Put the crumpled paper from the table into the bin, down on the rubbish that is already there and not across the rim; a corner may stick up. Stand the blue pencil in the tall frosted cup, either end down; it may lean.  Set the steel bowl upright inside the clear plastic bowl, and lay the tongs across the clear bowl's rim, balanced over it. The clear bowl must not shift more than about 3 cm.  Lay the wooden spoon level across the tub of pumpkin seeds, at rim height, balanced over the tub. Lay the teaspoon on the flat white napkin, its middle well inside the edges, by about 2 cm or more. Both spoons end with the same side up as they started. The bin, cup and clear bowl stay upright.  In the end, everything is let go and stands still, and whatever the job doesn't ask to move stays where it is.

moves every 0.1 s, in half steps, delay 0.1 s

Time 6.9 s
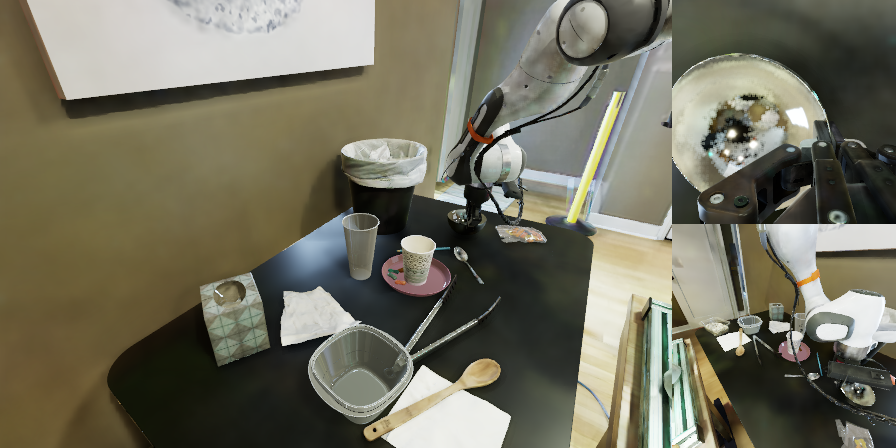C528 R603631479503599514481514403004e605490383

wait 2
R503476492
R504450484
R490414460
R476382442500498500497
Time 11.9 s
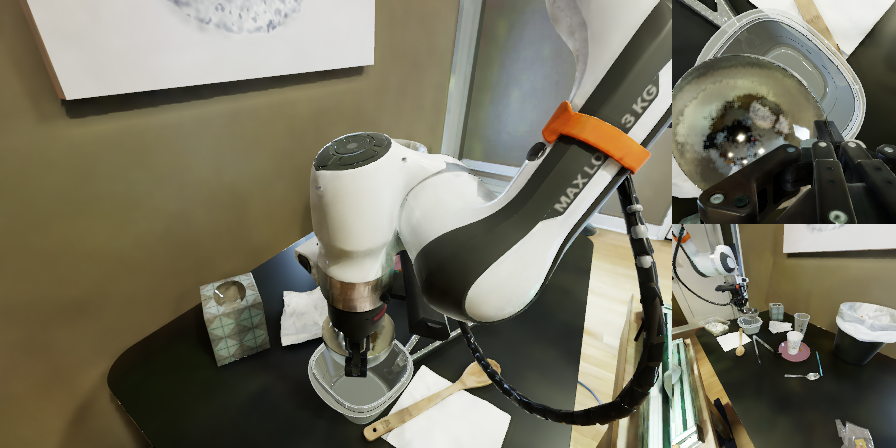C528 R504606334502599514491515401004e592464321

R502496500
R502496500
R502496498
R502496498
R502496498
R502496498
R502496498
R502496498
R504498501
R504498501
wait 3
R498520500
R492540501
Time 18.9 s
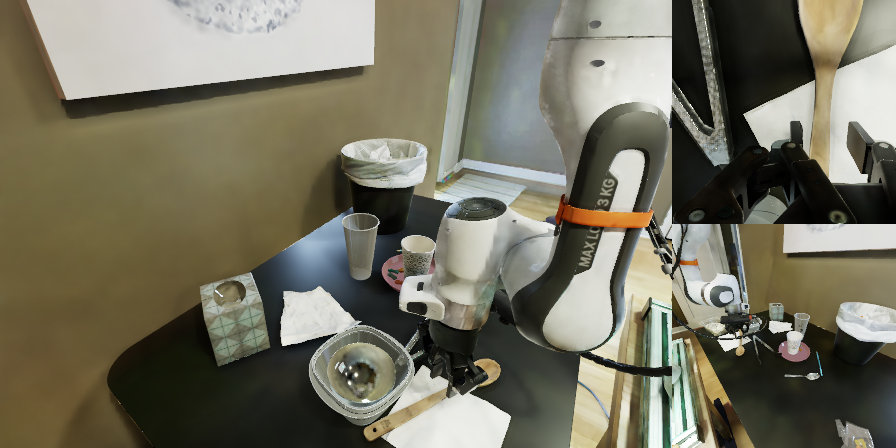C528 R543633345499600500543500410039e587468334

R509498497
R507500497
R504500499
hold
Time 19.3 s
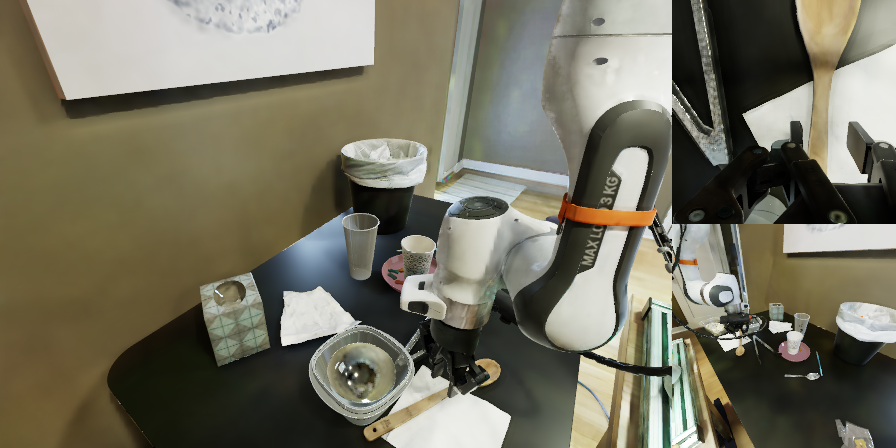C528 R544633344500600500543500410039e588468333

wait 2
R498504500
R496510499
R494514501
R494518501
R492524499
R492526499
R492532499
R490536501
R488534500
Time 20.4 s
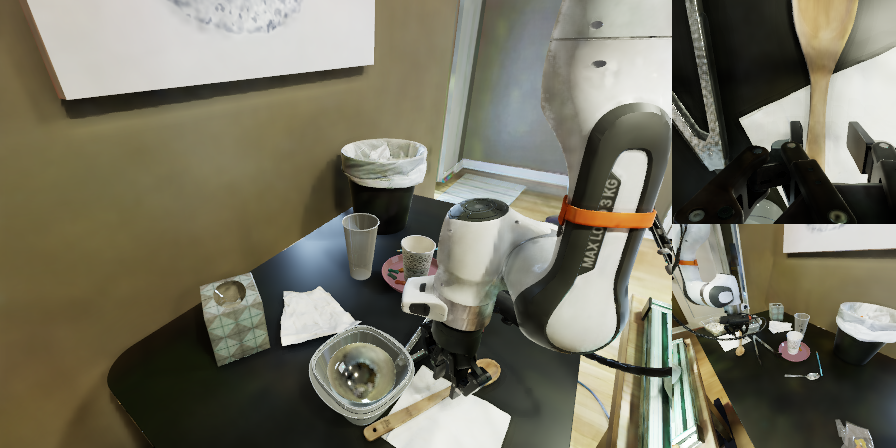C528 R545634344500600500543500410039e587468334

R484536502
R484538502
R484536502
R484538502
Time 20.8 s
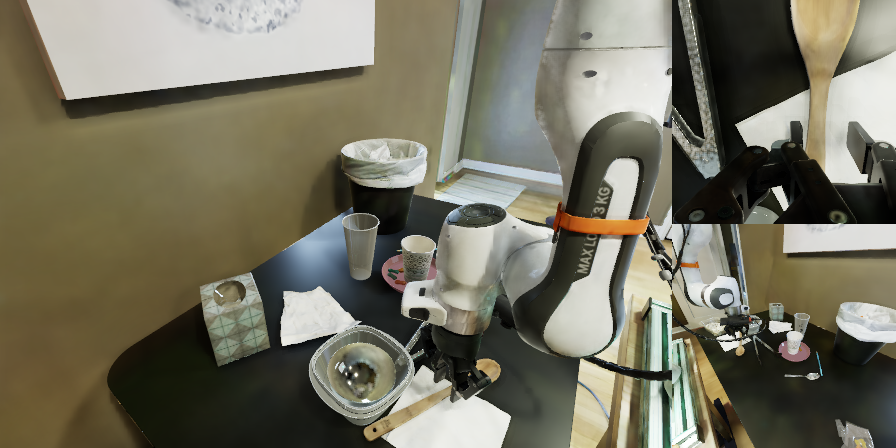C528 R545636344501600500543499410039e585469334

R484538502
R484536502
R484534502
R486532502
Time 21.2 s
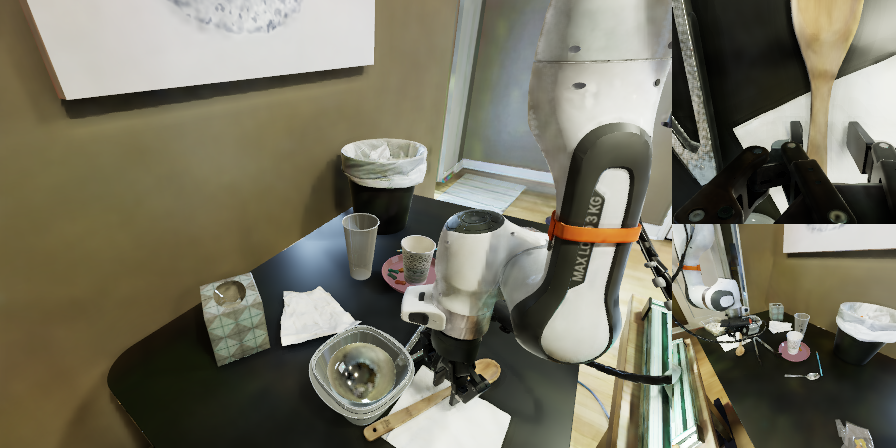C528 R545638344501600499543499410039e583471335

R486530502
R486530502
R486530502
R486530502
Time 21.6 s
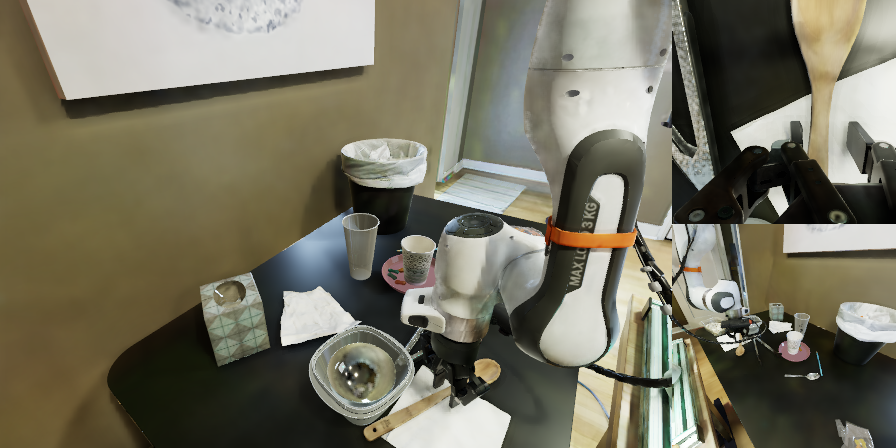C528 R545640344501600499543499410039e582472335

R486530502
R486530502
R500500500500500500500
hold
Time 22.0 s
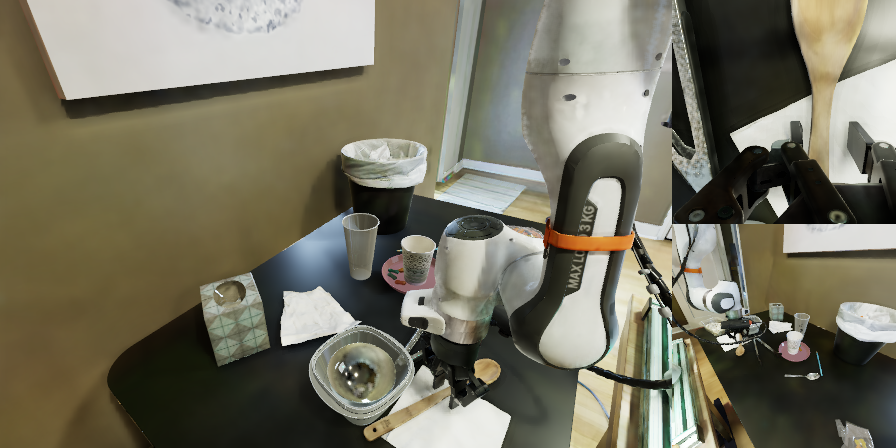C528 R545640344501600499543499410039e582473335

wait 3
R500500500
R500500500500500500462
R500500500500500500462
R502500500500500500465
R502502498500500500476
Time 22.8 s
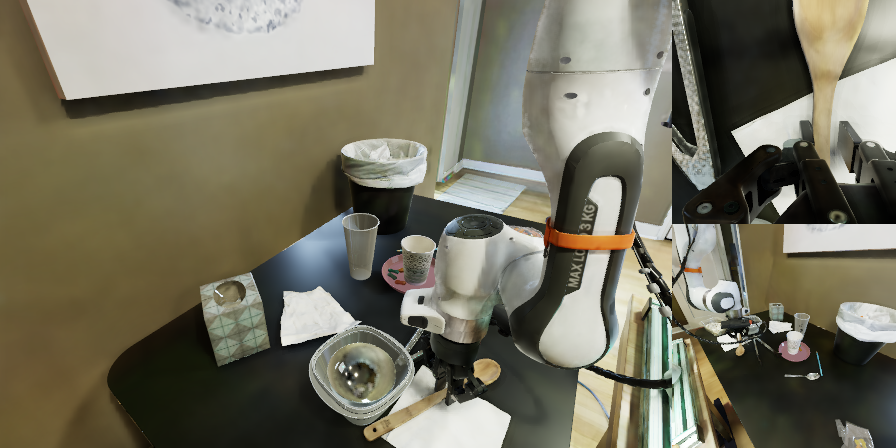C528 R544640344501600499543499410025e582473335

R504502499500500500484
R504502499500500500484
R502502498500500500484
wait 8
R515496484
R529490468
R532472460
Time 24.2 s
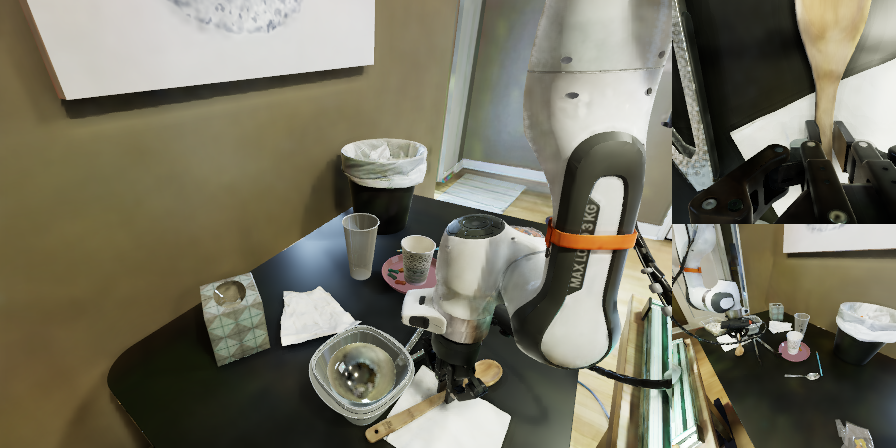C528 R545640344501600499543499410017e582473335

R530454460
R517420454502508502490
R507392451502514502490
R508372430502534502490
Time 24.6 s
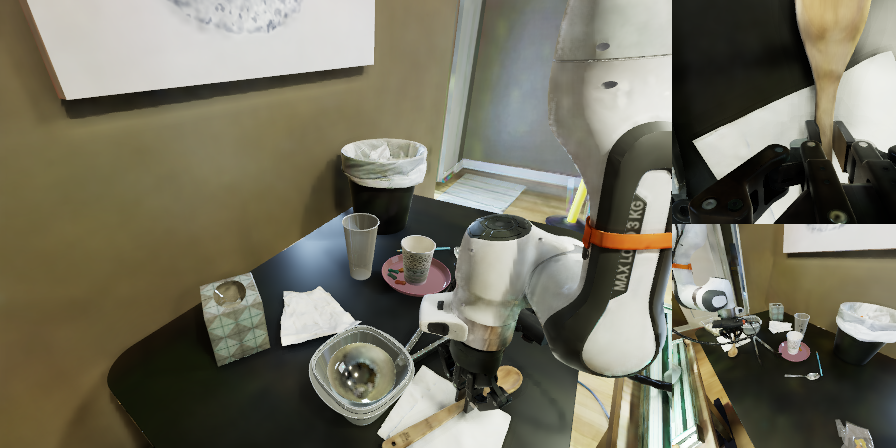C528 R551636337502600499543498410017e587468331

R513362413502554502490
R515368397502568502490
R517378389502574502490
R507394386499578504490
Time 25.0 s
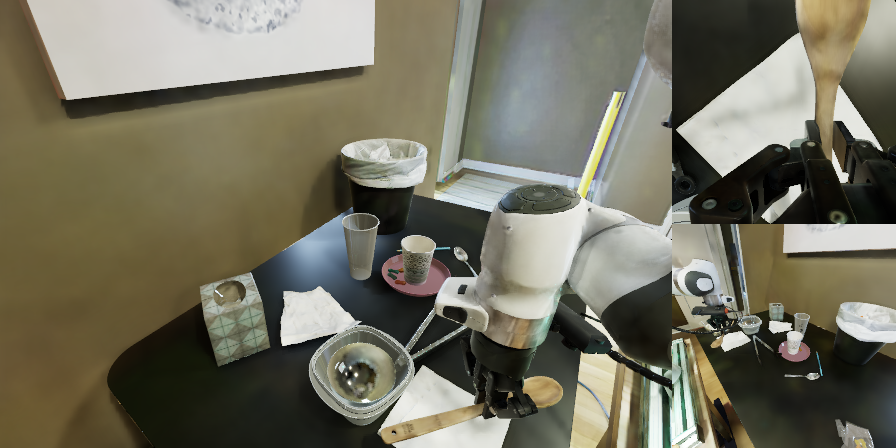C528 R553620324502600500519500402017e605457322

R497408382499578504490
R472430377500576502490
R449448367500574502490
R410478373500554500490
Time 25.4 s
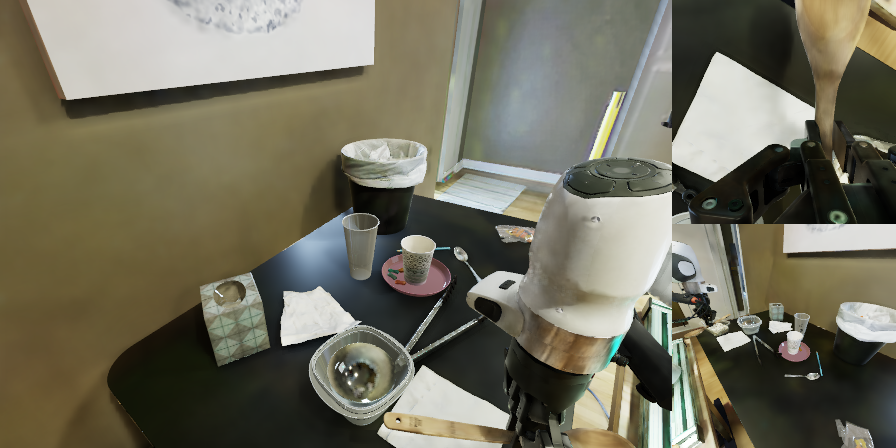C528 R553609306500600500480500402017e619452318

R377502378498534498490
R365530405499518496490
R364554425499510494490
R382570448499506494490
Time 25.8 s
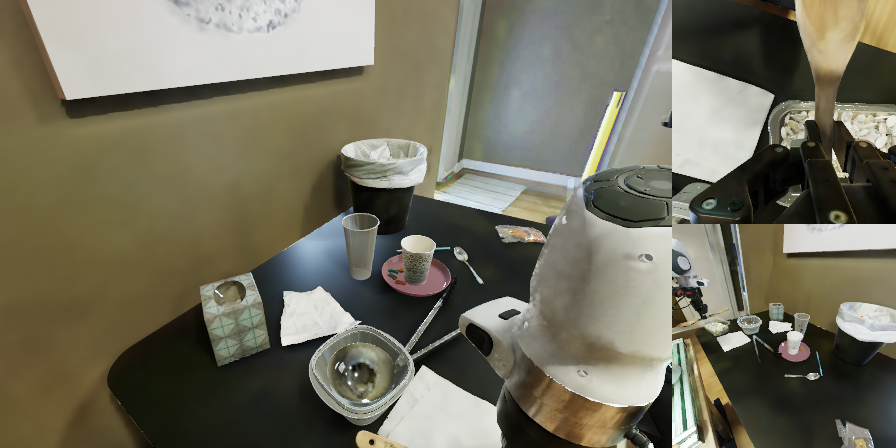C528 R541606292497600500464499407017e615454315

R400574463501504494490
R427570475501504494490
R448564482
R464554486
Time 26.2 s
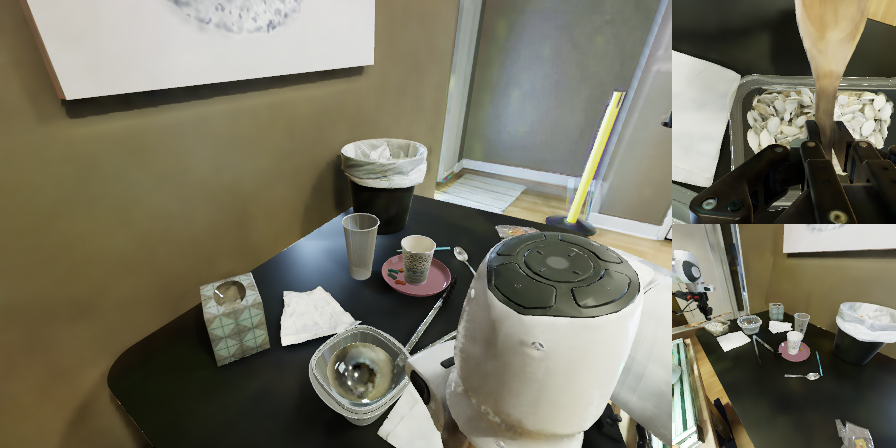C528 R529616286500600500462500407017e597461312

R469546489
R473538490
R473532490
R477522491
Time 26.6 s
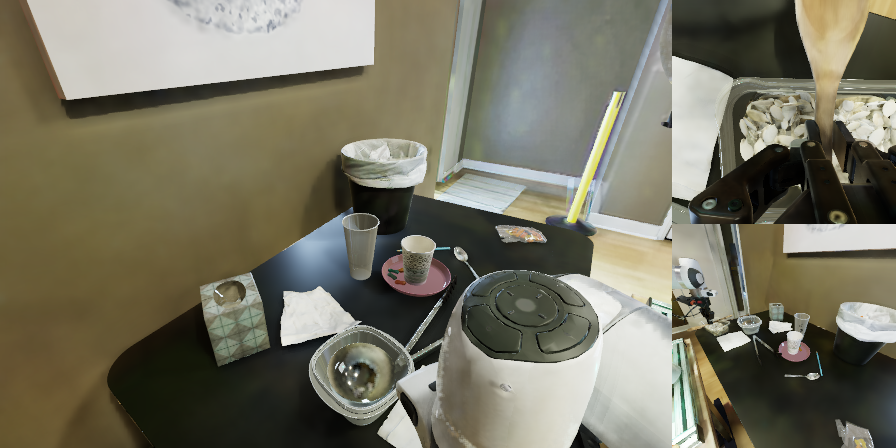C528 R528622286502600500462501408017e591465311

R481514493
R481508493
R481508493
R481508493499500504516
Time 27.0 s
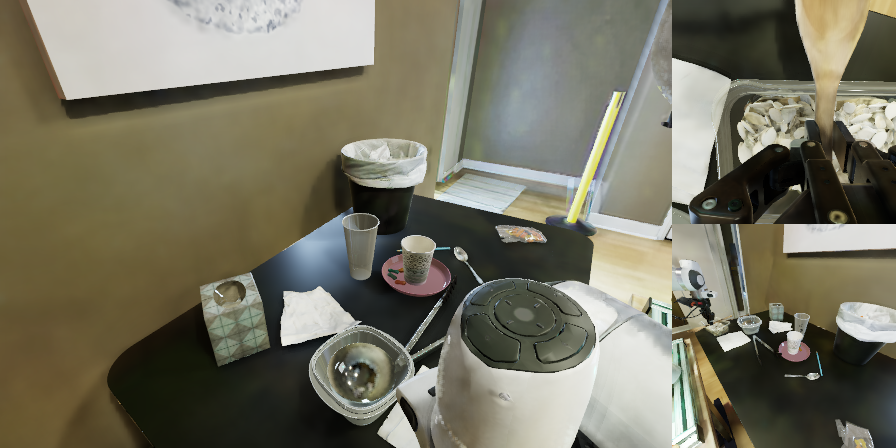C528 R528624286502600500462500408017e590466311

R481508493499500504516
R481508493500500502516
R482506495502500502507
R482504495
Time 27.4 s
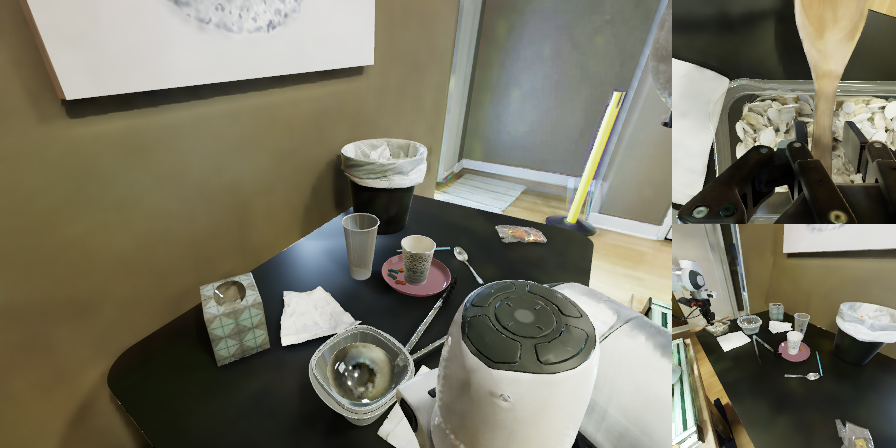C528 R528624286501600500462500408033e589466310

R484502496
R490502497
R494502497
hold
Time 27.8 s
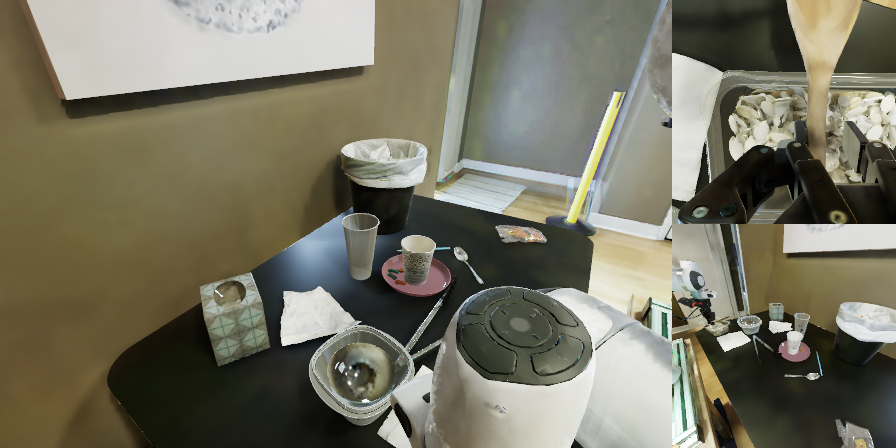C528 R526625285500600500462500408033e588467309

hold
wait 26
R508474503
R513450506
R517414533
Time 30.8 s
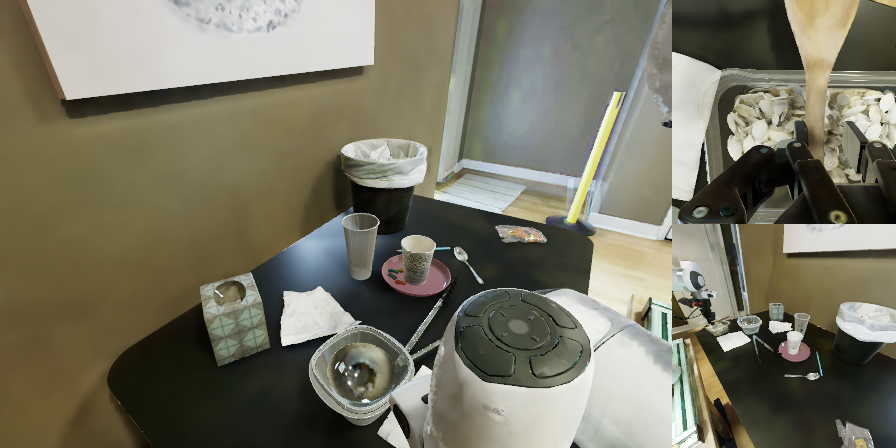C528 R526624285500600500462500408033e589466310

R518388557
R526384599
R535390629
R546412650496506501500
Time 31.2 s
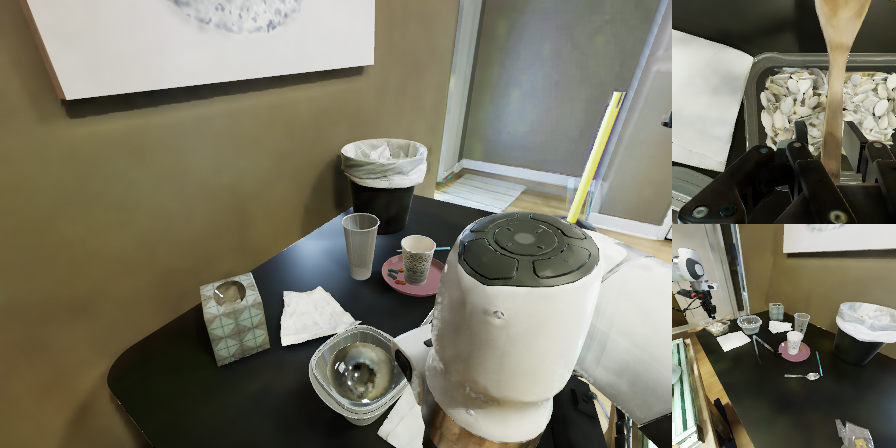C528 R527611294500600501461501408033e600459314

R555432660495514503500
R561454663495532507500
R563466663494546511500
R561476663494558515500
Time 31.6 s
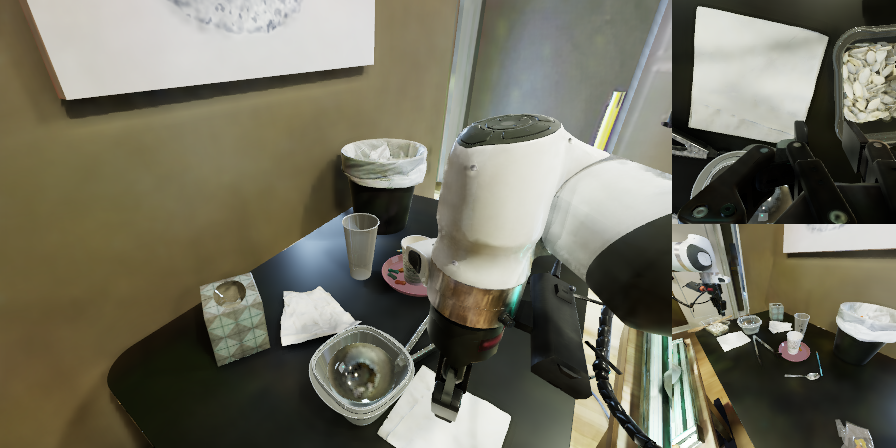C528 R532602315499600501453500412033e614454320

R555482662493564521500
R550488663493572523500
R548494665491576523500
R548500667489582523500
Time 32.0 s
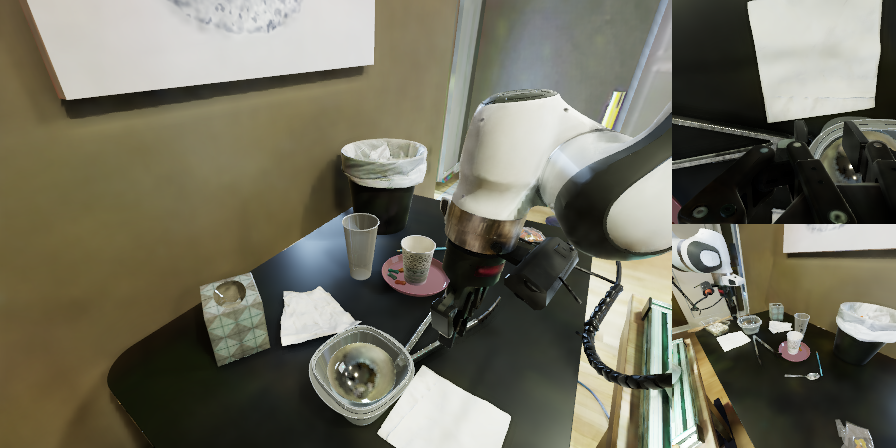C528 R542599344491600499424493436033e625452324

R548504669486584524500
R549508673486584524500
R550514677485584522500
R550522679483584520500
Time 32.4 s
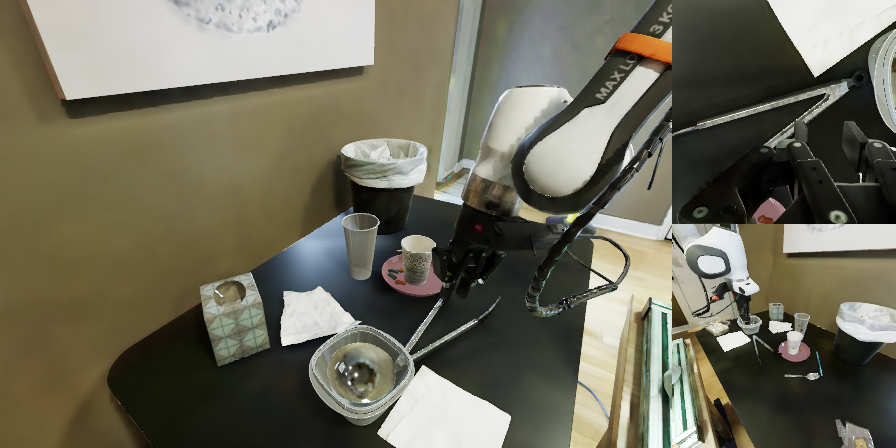C528 R550600368479598496405478478033e627452329

R545528685483584518500
R541534688480582515500
R540540690476580515500
R541544696472580514500
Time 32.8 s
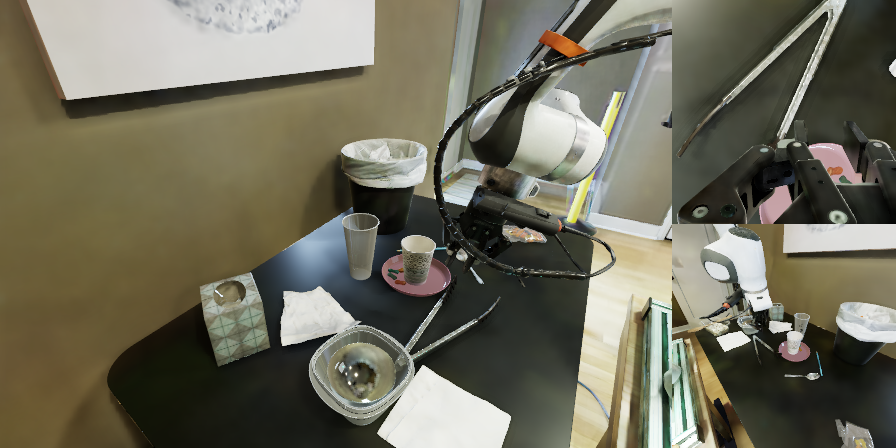C528 R558601388467594497407469520033e623453333

R547550701470580514500
R549556701468578513500
R549564701466578513500
R545572699464576513500
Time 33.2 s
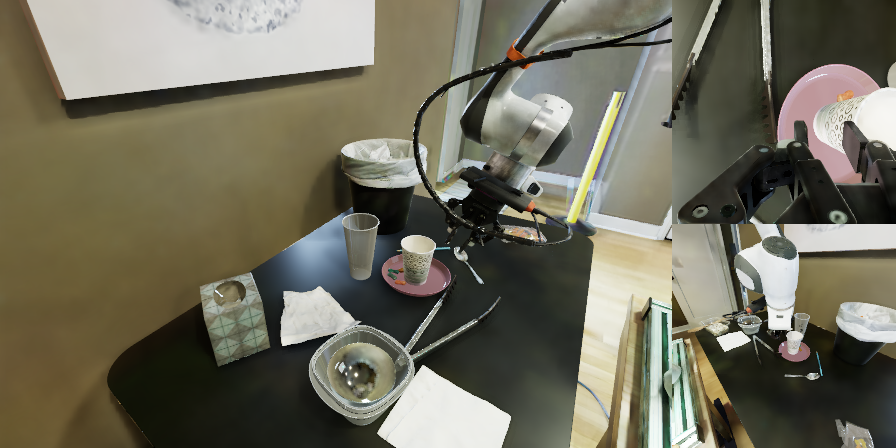C528 R567605417455589497432468566033e611459345

R543580699462574511500
R540590696460570510500
R538598696460566510500
R525608682464558511500
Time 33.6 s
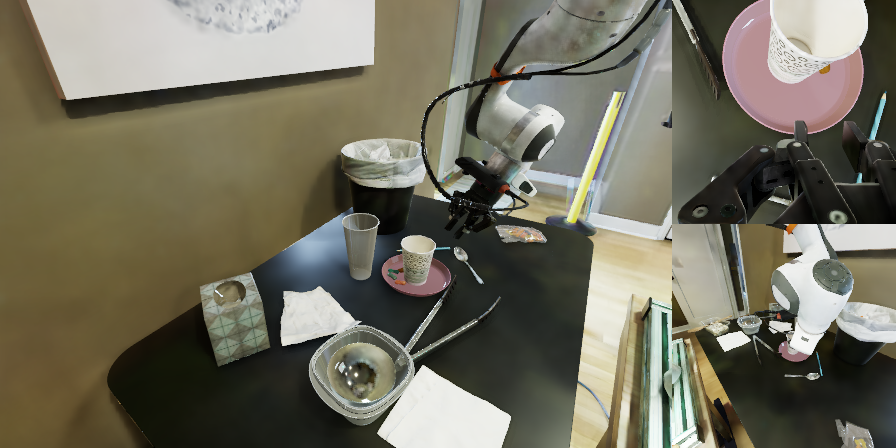C528 R574611442447585497465481592033e602471361

R514616666466552511500
R496612619473540508500
R484606581479530507500
R480578550487518504500
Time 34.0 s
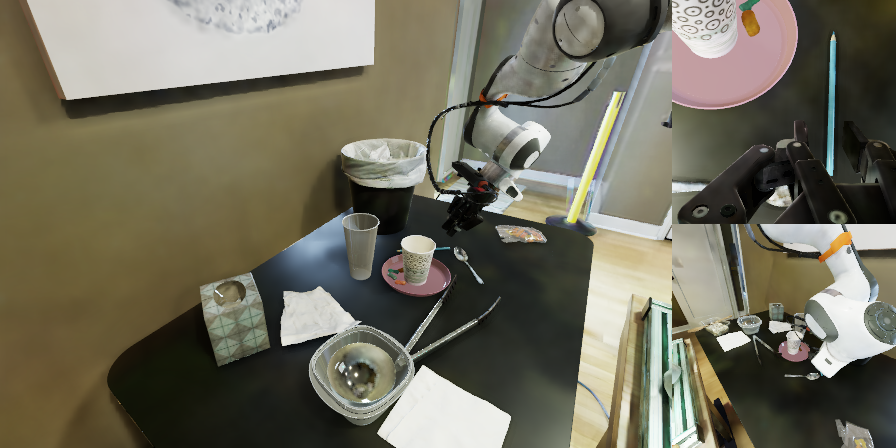C528 R578623462443582498490496599033e599487377

R483550532493510503500
R490528527497506504500
R494516523499506504500
R497514522501504506500
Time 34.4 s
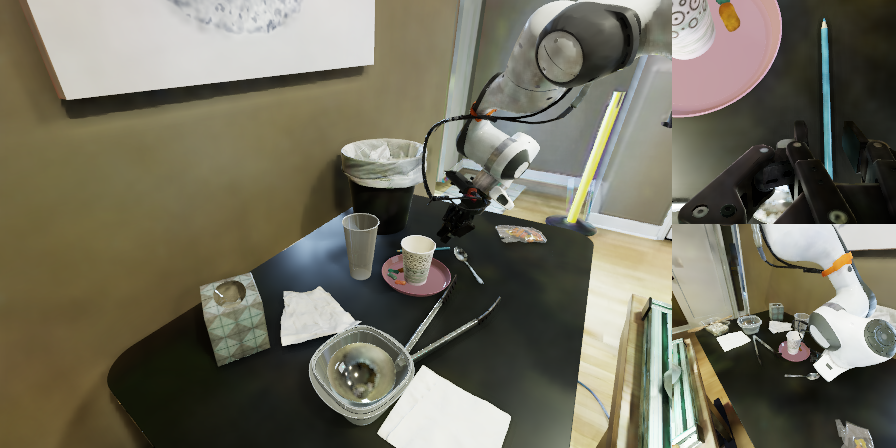C528 R575629464443582496494500600033e597494381

R499516518501504504500
R502518514
R502516510
R499510506
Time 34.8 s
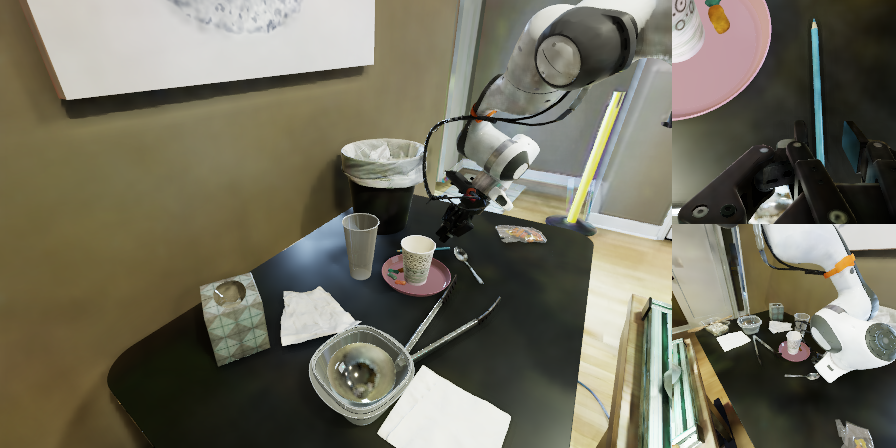C528 R575630466442581498497500600033e598495382

R498504502
hold
R498496498
R500496498
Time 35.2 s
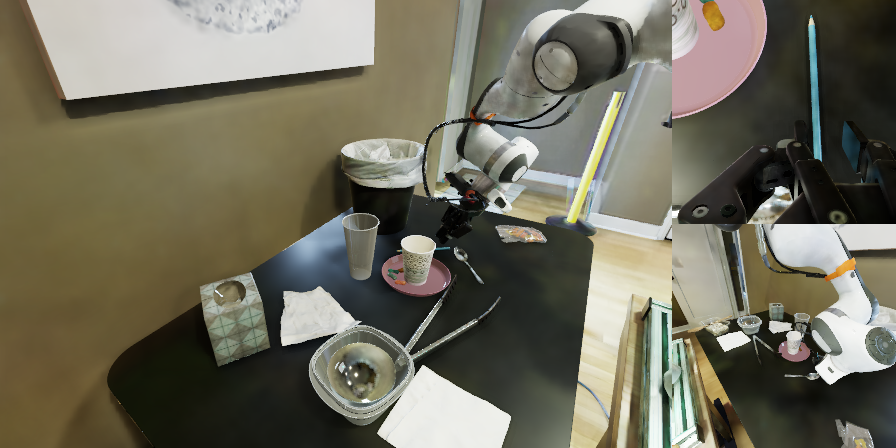C528 R575632467442581498497500600033e598497383

R500496498
R500496498
R500496498
R502496498
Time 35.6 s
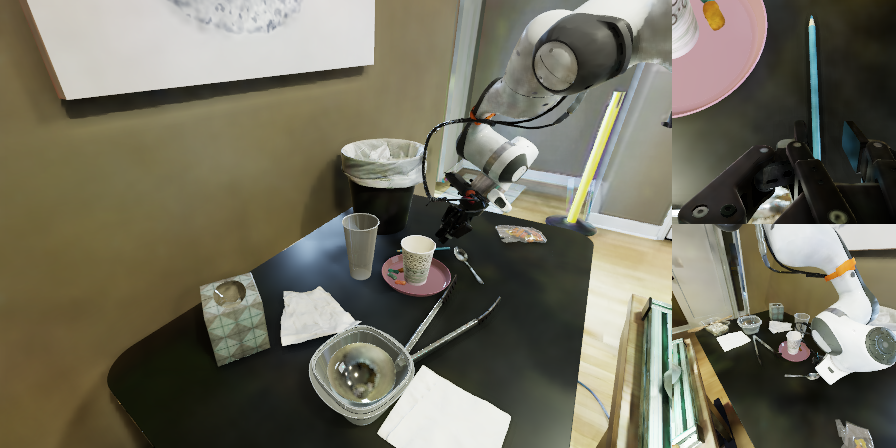C528 R575632467441581498496500600033e598497383

R500496498
R500496498
R500496498
R500496498
R500496498
R500496498
R502498498
R503498496
R503500496
R503500496
R500504498
R498510502
R497512506
R495518505
R495524505
R495526505
R497532508
R497536508
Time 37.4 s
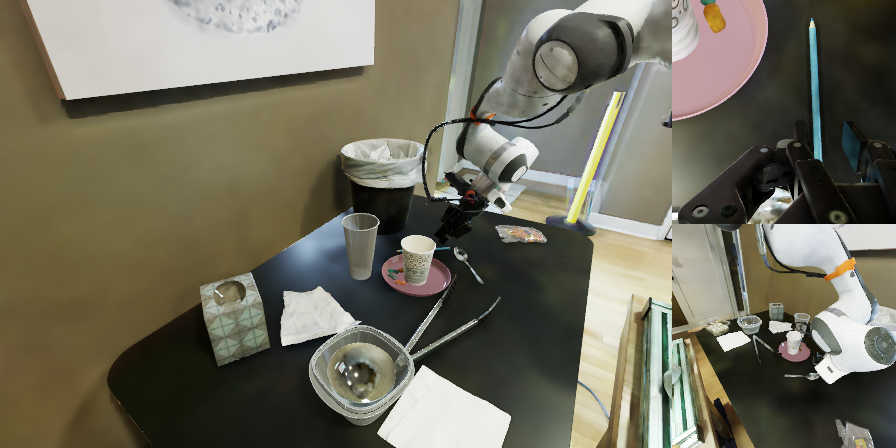C528 R575632467441581498496500600033e598496383

R499536510
R498536512
R498538514
R498536516
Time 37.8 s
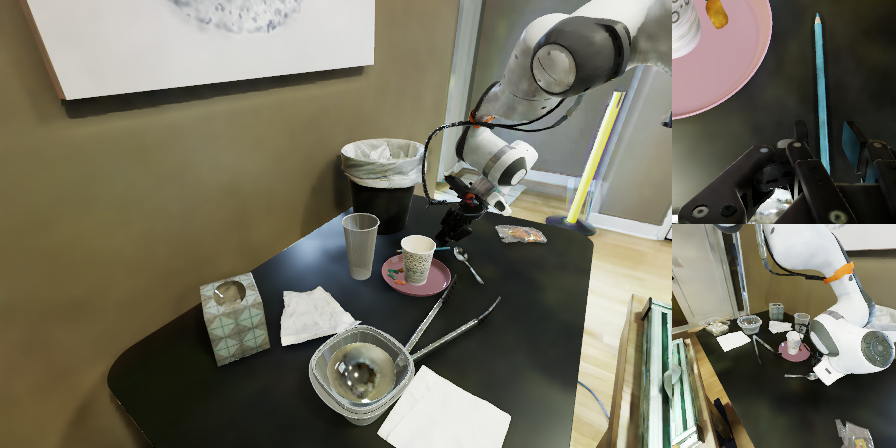C528 R575634466441581497496501600033e597497383

R499538518
R499538520
R501536520
R501534520
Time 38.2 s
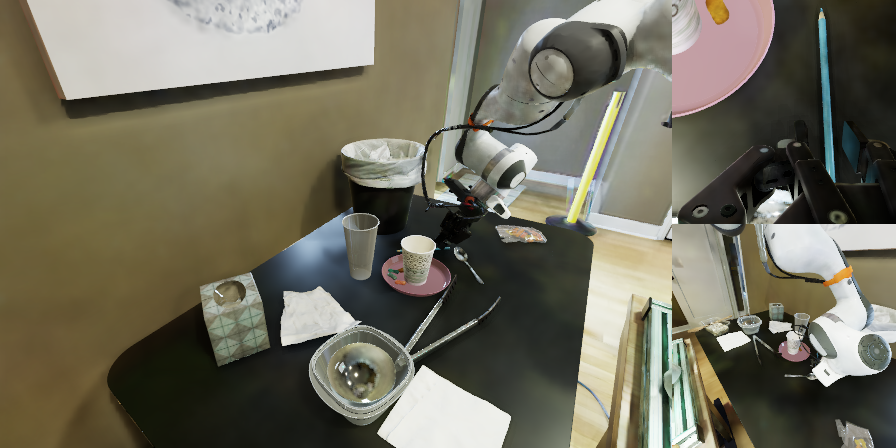C528 R574636465441581497496501600033e597499384

R501532518
R501532520
R499532520
R499532520
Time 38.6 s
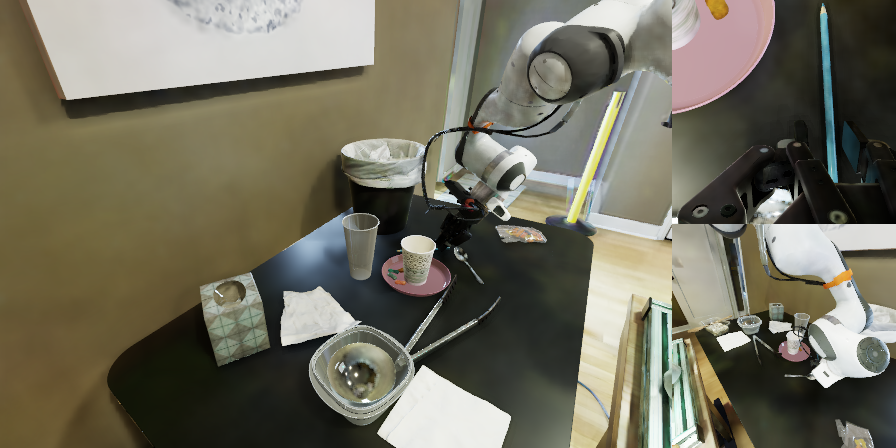C528 R575637465441581497496501600033e597500384

R499532520
R501532520
R501532520
R501534520
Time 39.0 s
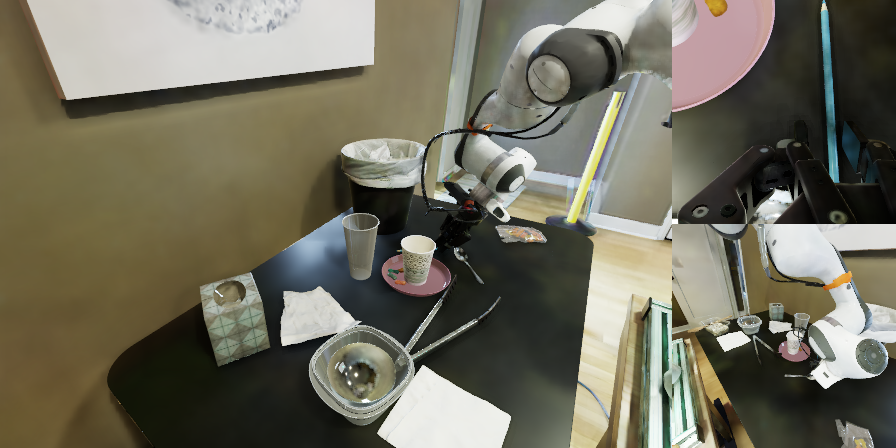C528 R574638465441581497496501600033e597501385

R499534520
R499534520
R499532520
R501532520
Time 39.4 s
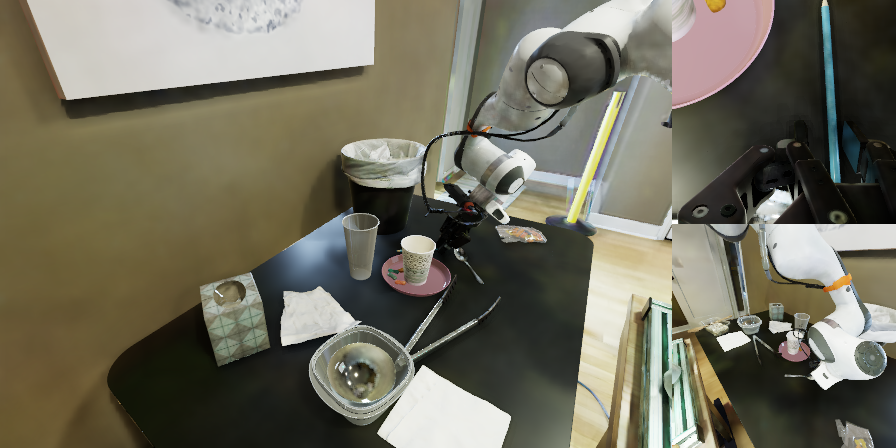C528 R574640465441581497496501600033e597502385

R501532520
R501536518
R501538518
R502538516500500498468
R500500500500500500468
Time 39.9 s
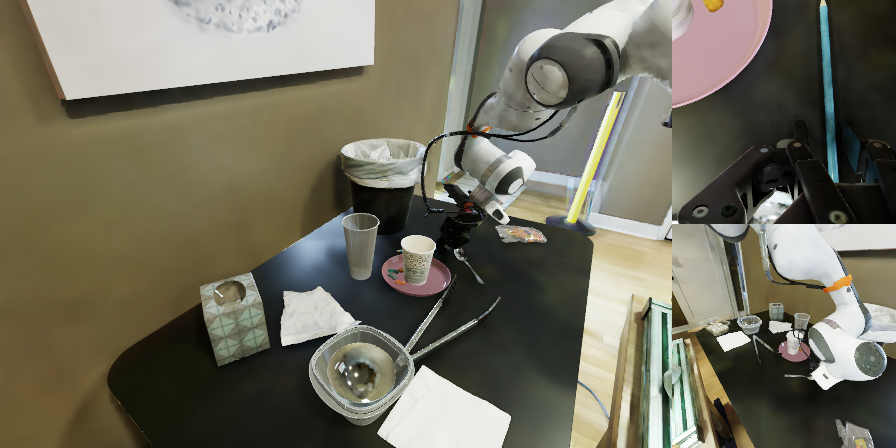C528 R574640465441580497496501600033e597502386

R500500500500500500472
R500502498500500500482
R500502498500500500492
R500502498500500500495
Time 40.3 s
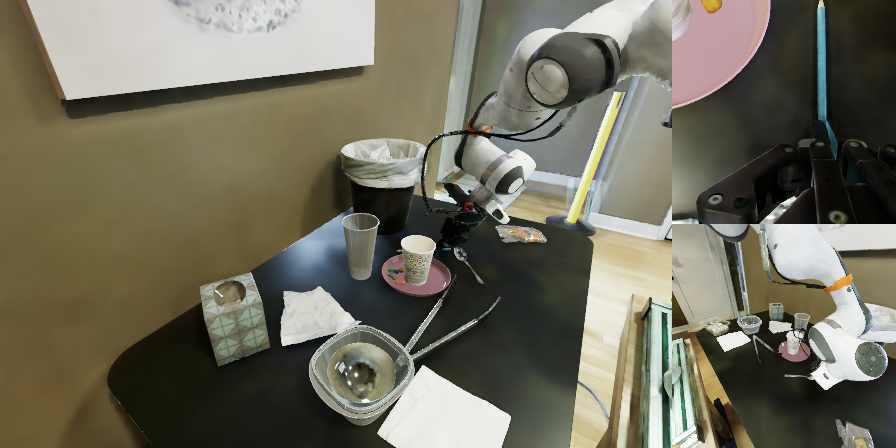C528 R574640466440580497496500600006e597502386

R500502498500500500495
R503476492502498498495
R504450486505498497495
R500404484516492486495
R495368481528486476495
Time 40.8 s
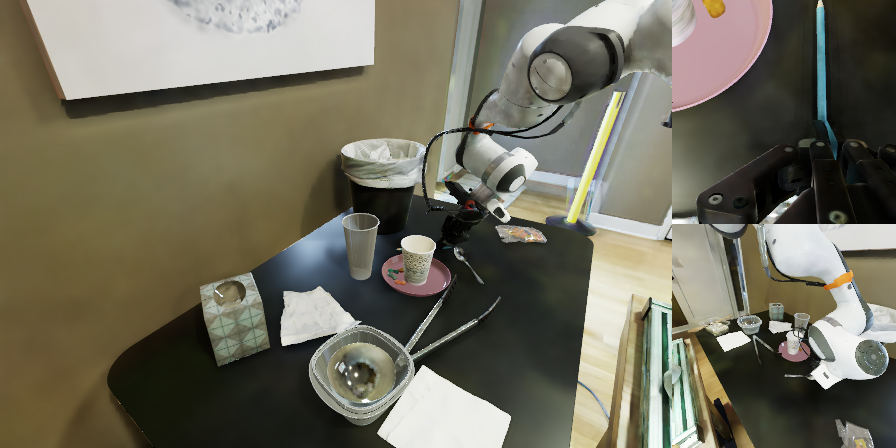C528 R575637466440580498496499600006e597498383

R481342475537478467495
R469330467542474462495
R460332460545470456495
R456338455546470452495
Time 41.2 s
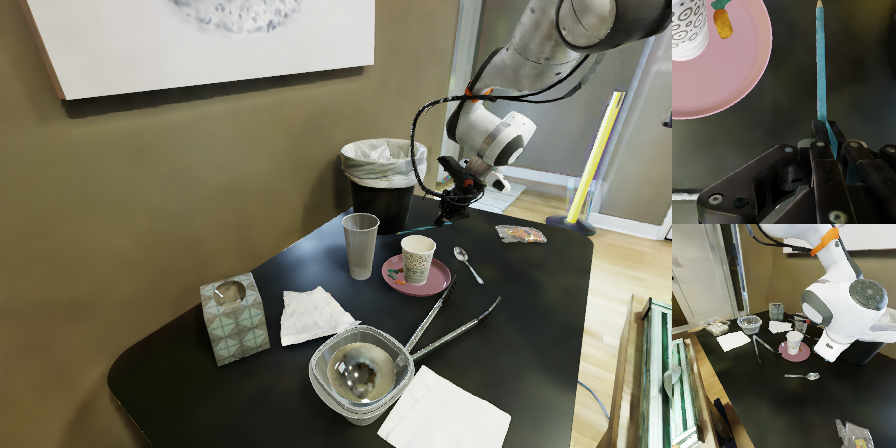C528 R572618466451587507486484598006e596484372

R450346454544470450495
R444350455544470448495
R434356456544468446495
R425360459542468446495
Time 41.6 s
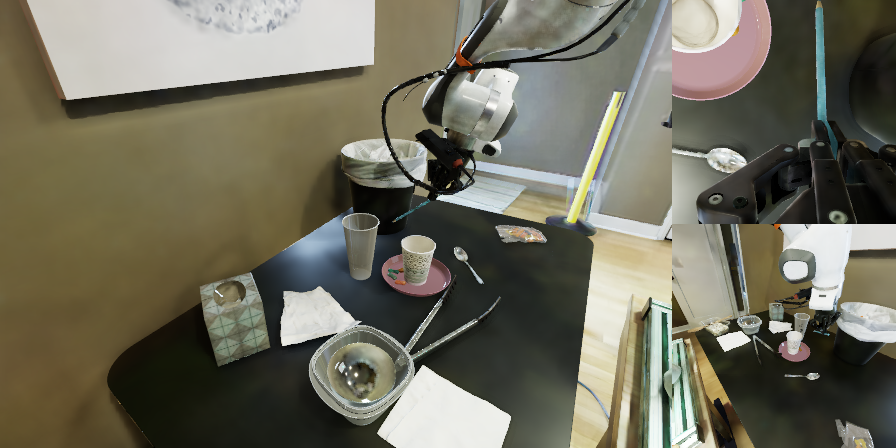C528 R563591460476594525458467585006e596468349

R415368459541468443495
R408372464541470441495
R399378469539472439495
R395380474538474435495
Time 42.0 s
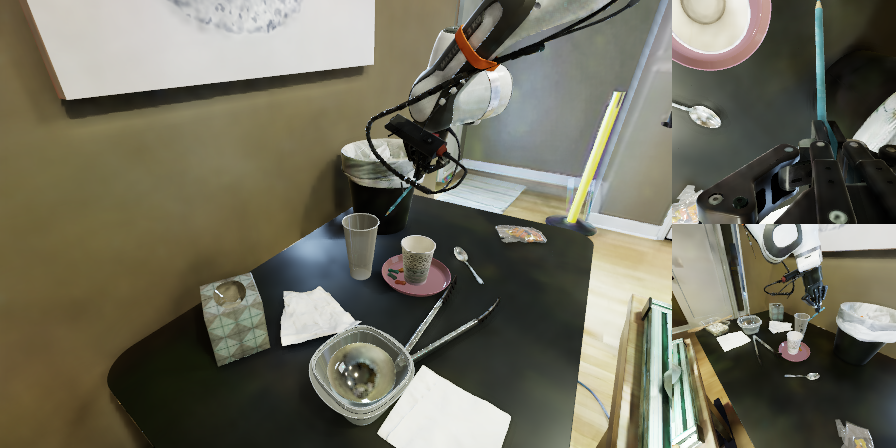C528 R549573451496592539433468568006e594463330

R381386482539476431495
R367390484541478431495
R356418489538480435495
R352446492537484439495
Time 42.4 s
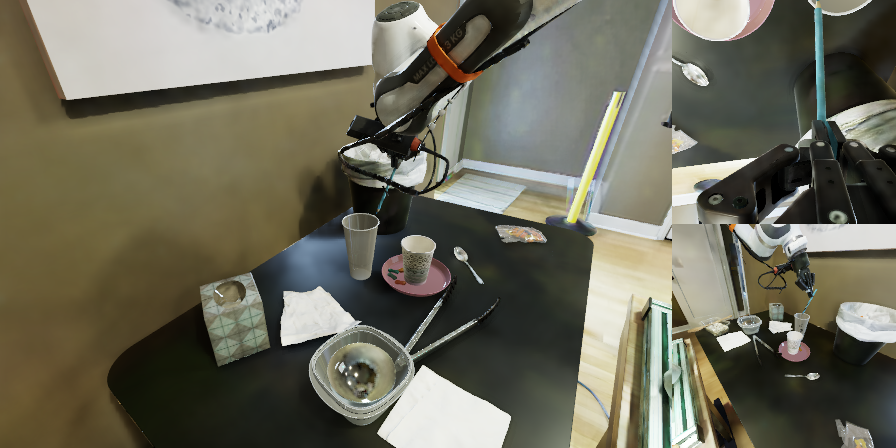C528 R532562443515585551416483552006e584470316

R385482499532488450495
R417508504526492459495
R452508513520496473495
R469494520515500484495
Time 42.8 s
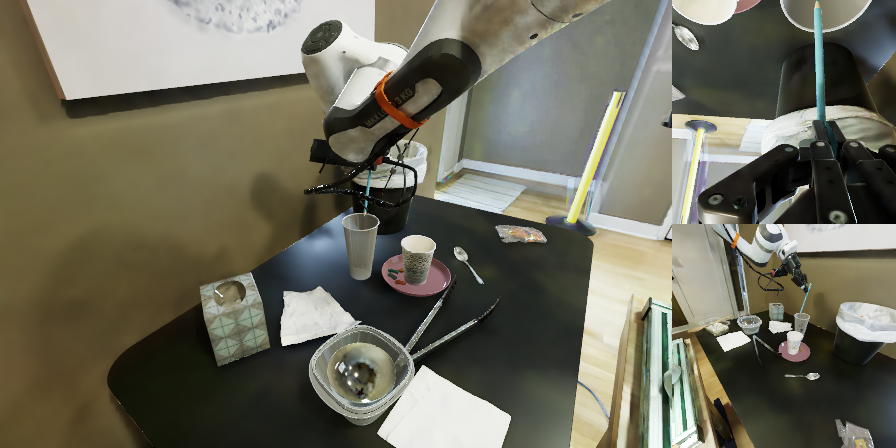C528 R518562439528574561410498544006e572482309

R475478519511500492495
R474472514509502497495
R473472508508500499495
R471472506506500499495
